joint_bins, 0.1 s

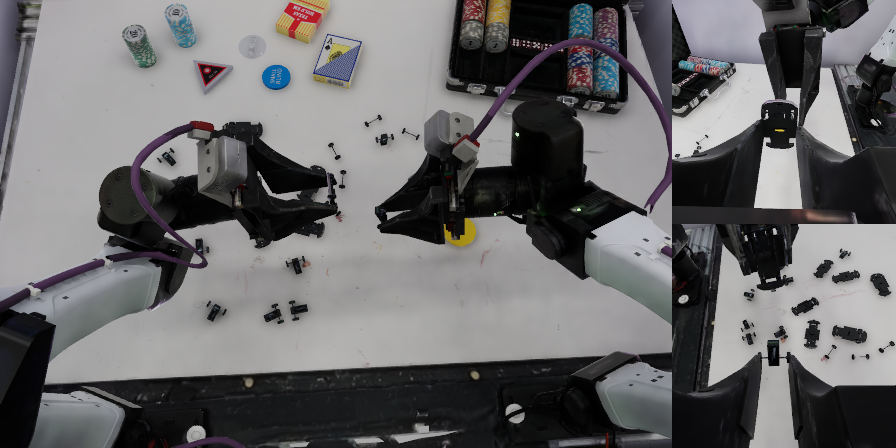R joints 22 73 37 10 -60 -16, 236 -54 177, 9 97 -21, 99 -11 -13, 28. L joints -25 87 30 76 61 -18, 246 25 230, 5 -99 16, -100 -4 1, 29. Camera -24 28 803, 37 -2 -93, -7 -100 0

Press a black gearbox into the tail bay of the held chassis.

128 137 124 166 127 148 0 128 127 128 126 129 129 0
